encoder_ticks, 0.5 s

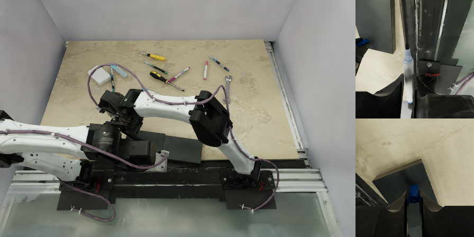R joints 68 127 108 -51 4 8, 178 138 58, 16 27 -95, 86 -51 0, 15. L joints -92 70 61 -74 -12 1, 31 129 142, 19 -12 -97, -98 2 -20, 14. Camera -186 -36 830, 49 -1 -87, -1 -100 0
2823,3497,3281,1462,2088,2141,15,1005,2847,2742,1206,1913,2065,14

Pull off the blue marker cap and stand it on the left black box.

2819,3498,3256,1502,2082,2138,0,1005,2847,2742,1206,1913,2065,0
